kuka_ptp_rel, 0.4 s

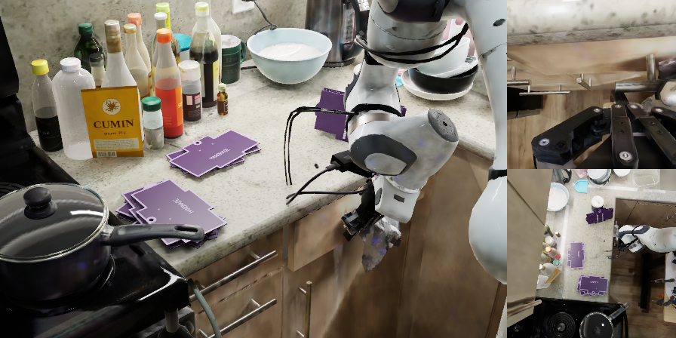R joints -17 39 -4 -123 111 161 56, 501 -202 -92, 45 11 -89, 0 -99 -12, 1. Camera -243 638 764, 66 -52 -54, -62 -78 0

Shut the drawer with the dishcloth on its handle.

PTP_REL {A1 -0.71, A2 0.54, A3 0.30, A4 0.50, A5 4.56, A6 -1.62, A7 -4.58}
GRIP(0.0)
